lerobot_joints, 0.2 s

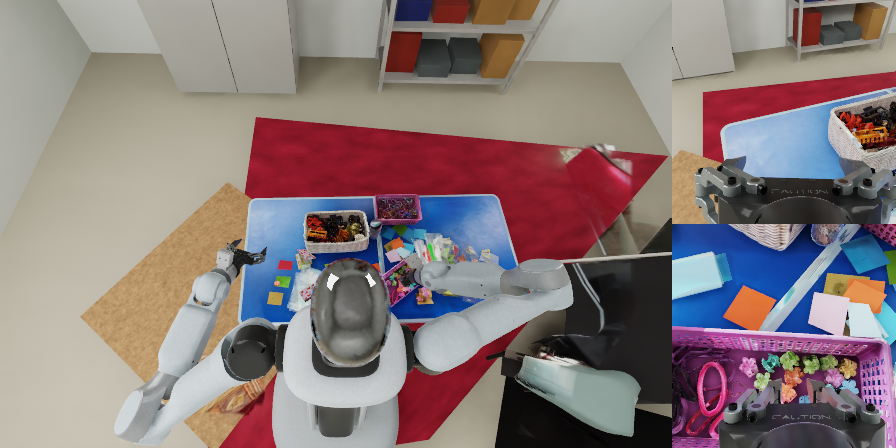R joints 28 26 -110 109 80 -19 14, 361 -266 40, 30 18 -94, 63 -77 5, 28. L joints 102 -39 -54 -126 -51 32 2, 417 316 242, 77 -24 -59, -30 -95 -1, 101. Camera -117 35 1432, 46 -2 -89, 0 -100 2
{"right_j1.pos": 27.5, "right_j2.pos": 25.7, "right_j3.pos": -110.0, "right_j4.pos": 109.1, "right_j5.pos": 79.9, "right_j6.pos": -18.6, "right_j7.pos": 14.2, "right_grip.pos": 28, "left_j1.pos": 101.7, "left_j2.pos": -38.9, "left_j3.pos": -53.7, "left_j4.pos": -126.5, "left_j5.pos": -51.1, "left_j6.pos": 32.3, "left_j7.pos": 2.1, "left_grip.pos": 100}

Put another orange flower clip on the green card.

{"right_j1.pos": 26.9, "right_j2.pos": 26.4, "right_j3.pos": -109.8, "right_j4.pos": 108.4, "right_j5.pos": 80.1, "right_j6.pos": -18.0, "right_j7.pos": 14.3, "right_grip.pos": 27, "left_j1.pos": 101.7, "left_j2.pos": -38.9, "left_j3.pos": -53.7, "left_j4.pos": -126.5, "left_j5.pos": -51.1, "left_j6.pos": 32.3, "left_j7.pos": 2.1, "left_grip.pos": 100}
